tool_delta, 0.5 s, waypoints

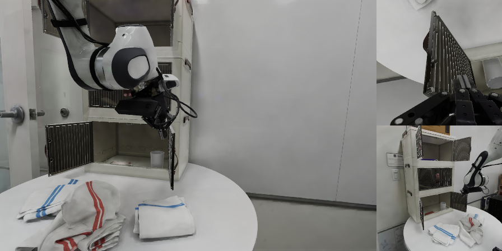R -81 113 635, 21 87 45, -90 0 43, 0. Camera 347, 0 12 99, 100 -3 0

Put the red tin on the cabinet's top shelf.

R501498500501500500499
